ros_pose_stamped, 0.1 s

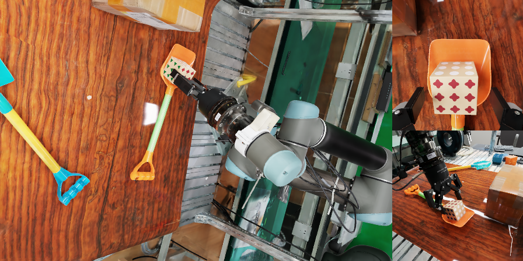R 376 -103 60, -5 -40 -91, -99 11 1, 87. Camera 1072 -87 652, -80 13 -59, -60 -19 77
pose: {position: {x: 0.3755, y: -0.1034, z: 0.0597}, orientation: {x: 0.652, y: -0.729, z: 0.136, w: 0.158}}
gripper: {position: 0.0874}

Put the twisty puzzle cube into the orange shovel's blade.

pose: {position: {x: 0.3782, y: -0.0845, z: 0.1010}, orientation: {x: 0.652, y: -0.729, z: 0.137, w: 0.158}}
